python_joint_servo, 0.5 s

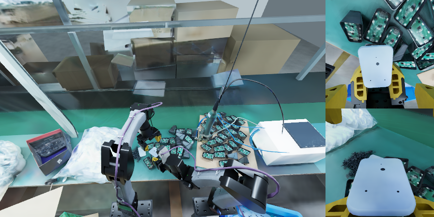R joints 55 80 19 38 11 7, 233 69 100, 67 63 -39, 67 -74 -4, 38. L joints -15 103 94 -91 14 -54, 271 95 169, -22 -20 -95, 65 -76 1, 65. Camera -100 35 852, 68 -1 -73, -4 -100 -2
right.servo_j([0.966, 1.403, 0.330, 0.663, 0.197, 0.124])
right.gripper.move(0.038)
left.servo_j([-0.262, 1.796, 1.646, -1.585, 0.253, -0.949])
left.gripper.move(0.065)

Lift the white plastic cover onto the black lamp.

right.servo_j([1.142, 1.669, 0.570, 0.653, 0.288, 0.148])
right.gripper.move(0.025)
left.servo_j([0.035, 1.469, 1.552, -1.453, -0.046, -0.281])
left.gripper.move(0.066)
